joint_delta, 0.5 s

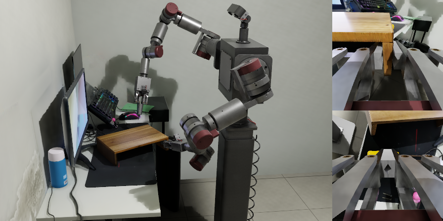R joints 26 72 -53 -88 -42 -23 122, 458 -206 126, 15 40 -90, 93 25 27, 0. L joints 25 64 54 -95 66 65 -146, 337 28 41, 46 -85 -26, -88 -47 0, 13. Camera 520 1773 856, -10 -93 -34, -99 11 0

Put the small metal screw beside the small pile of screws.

R473446450457559636503500 L500500500500500500500487
